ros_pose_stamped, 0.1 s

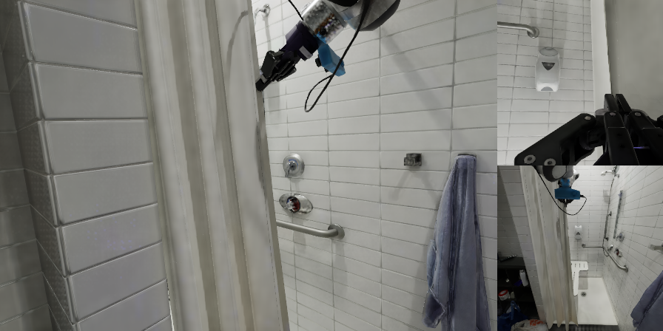R 648 109 1014, 70 44 -57, -52 85 2, 5. Camera 80 436 895, 89 -43 -12, -44 -89 -7
pose: {position: {x: 0.6483, y: 0.1092, z: 1.0142}, orientation: {x: -0.235, y: 0.853, z: 0.134, w: 0.446}}
gripper: {position: 0.0054}

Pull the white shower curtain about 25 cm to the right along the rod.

pose: {position: {x: 0.6672, y: 0.0788, z: 1.0190}, orientation: {x: -0.243, y: 0.847, z: 0.130, w: 0.454}}
gripper: {position: 0.0000}
